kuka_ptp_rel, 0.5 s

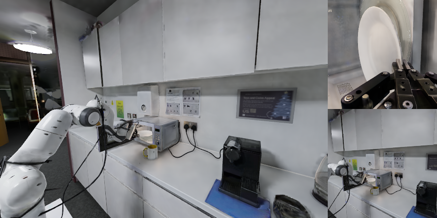R joints 7 35 12 -92 -100 156 19, 800 229 103, 85 -11 -52, -51 8 -85, 4. Camera -7 -703 540, 80 59 -13, 59 -81 -2

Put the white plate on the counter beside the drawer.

PTP_REL {A1 1.35, A2 -9.59, A3 0.35, A4 -11.91, A5 -0.95, A6 -2.11, A7 5.15}
GRIP(0.2)
